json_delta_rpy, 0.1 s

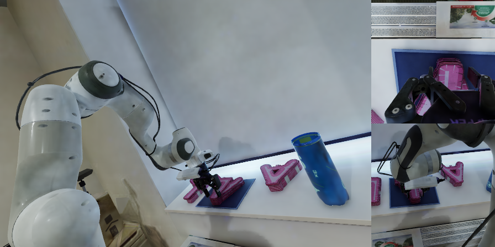R 510 179 45, 0 0 -100, -12 99 0, 67. Camera 39 -464 421, 63 78 -2, 69 -57 -45

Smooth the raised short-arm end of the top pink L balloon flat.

{"arm": {"position": {"x": 0.7, "y": 0.4, "z": 5.1}}}
